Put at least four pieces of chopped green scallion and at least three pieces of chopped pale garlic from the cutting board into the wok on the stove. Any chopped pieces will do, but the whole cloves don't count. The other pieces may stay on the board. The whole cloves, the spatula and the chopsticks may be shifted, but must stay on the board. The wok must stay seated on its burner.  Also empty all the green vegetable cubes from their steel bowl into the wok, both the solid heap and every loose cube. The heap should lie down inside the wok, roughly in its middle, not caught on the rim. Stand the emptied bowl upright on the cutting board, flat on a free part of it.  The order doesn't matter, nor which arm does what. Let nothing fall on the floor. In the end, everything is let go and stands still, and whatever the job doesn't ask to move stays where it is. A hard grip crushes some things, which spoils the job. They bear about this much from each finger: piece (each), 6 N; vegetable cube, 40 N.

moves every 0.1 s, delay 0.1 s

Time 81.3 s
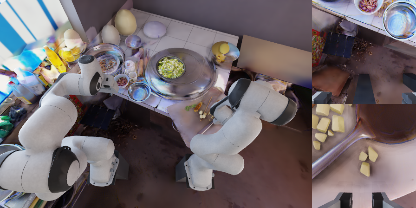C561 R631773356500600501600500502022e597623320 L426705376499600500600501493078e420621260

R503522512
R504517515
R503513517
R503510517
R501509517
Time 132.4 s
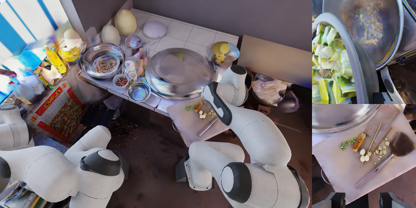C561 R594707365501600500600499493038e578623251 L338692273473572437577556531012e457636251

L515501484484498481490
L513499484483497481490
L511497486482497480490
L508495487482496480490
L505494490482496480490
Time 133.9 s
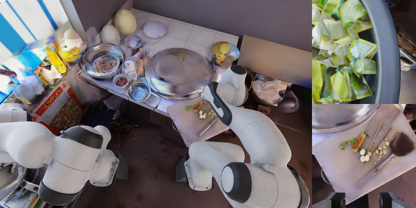C561 R594707365501600500600499493038e578623251 L345688265502541409595527514013e443622266

L502500497498498497490
L502501497499498498490
L501501498
hold
hold
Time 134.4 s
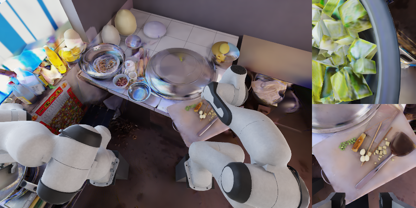C561 R594707365501600500600499493038e578623251 L346688265504539408596525514013e442621266

hold
hold
hold
hold
hold
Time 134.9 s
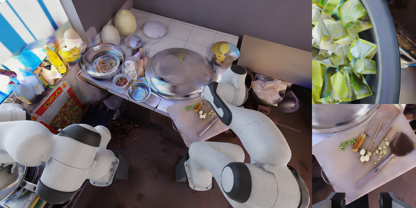C561 R594707365501600500600499493038e578623251 L346688265504539408596525515013e442621267

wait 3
L500499500498499498490
L499498501496498496490
L498497502491496491490
L496495504488495487490
L494496506486495487490
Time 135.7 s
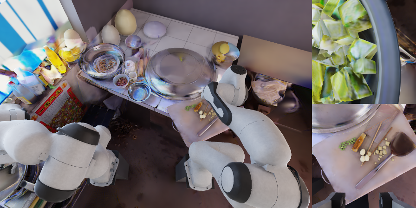C561 R594707365501600500600499493038e578623251 L347688264508537407596521517013e440620268

L492496508486496488490
L492497510487498490490
L492497511488499491490
L493497511488500491490
L494496511488500491490
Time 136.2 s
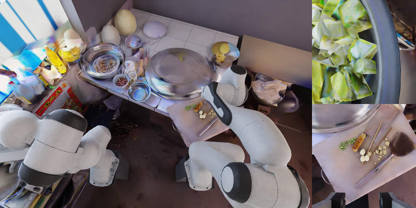C561 R594707365501600500600499493038e578623251 L345687265516523404597512519013e430616277

L495496510488500491490
L494496510488500491490
L494496510488500491490
L494496510488500491490
L494495510487500491490
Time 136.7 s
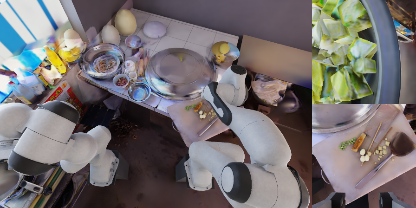C561 R594707365501600500600499493038e578623251 L343687268518511402598504518013e423614284

L493495510487501491490
L493495510487501491490
L492495510487501491490
L492494509486501492490
L492494509486501492490
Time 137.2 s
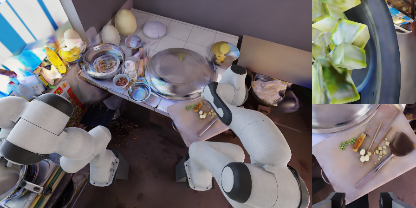C561 R594707365501600500600499493038e578623251 L341686271519498402598497519013e416614290

L491495509486501492490
L491496509487502491490
L491501509489502490491
L491504509489502489492
L491505511486502486492
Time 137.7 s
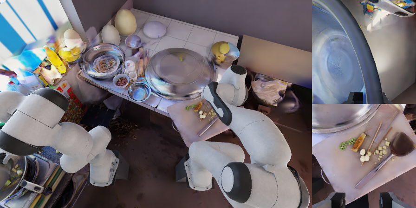C561 R594707365501600500600499493038e578623251 L339682273519483403598493520009e410615296

L489505512484502484492
L487503515481502482492
L486501516480502481492
L488498515481501482491
L487497514483502484491
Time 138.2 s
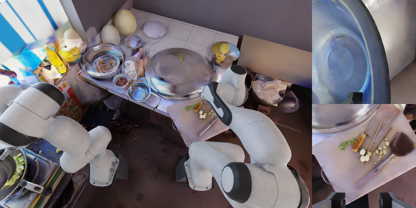C561 R594707365501600500600499493038e578623251 L336680277514461409596481523010e403616303

L491496510487501487491
L495497506490500489491
L498500502493500491491
L499502501495500492491
L500504500497500494491
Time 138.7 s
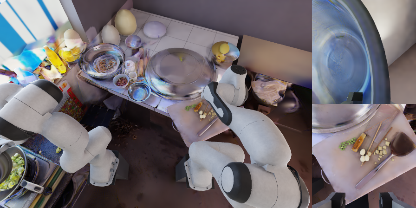C561 R594707365501600500600499493038e578623251 L333676281509448415594475525010e400618307

L501506499497501494491
L501507499498501495491
L501507499498501495491
L502508498498500495491
L502507498498501496491
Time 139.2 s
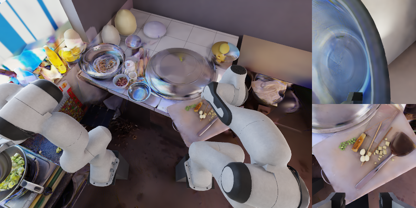C561 R594707365501600500600499493038e578623251 L332676281508447416593474526010e399618308

L502506498499501497491
L502504498
L501502498
L500500498
L499500498
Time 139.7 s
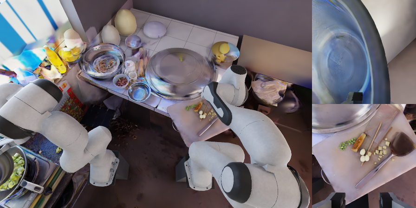C561 R594707365501600500600499493038e578623251 L333677281506445417592471526010e399619309

L499500498
L500501497504500502491
L501501498506500504491
L503503497514500511491
L505504497521500517491
L507506496532499526491
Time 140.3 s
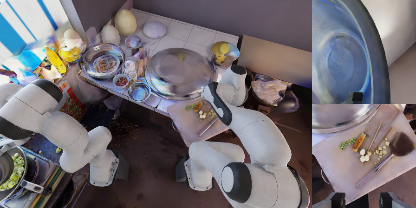C561 R594707365501600500600499493038e578623251 L333679281506450414593472523010e400618307

L509507495539498532491
L510507495544498536491
L511507494547498538491
L511508497548498538491
L512509499549498538491
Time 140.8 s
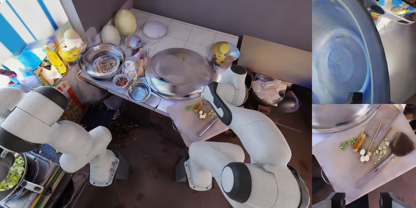C561 R594707365501600500600499493038e578623251 L334683279515497401599498515010e411615296

L513511516549501535491
L514513531549504533491
L516516556546508528491
L516518575543512524491
L516518589540515520491
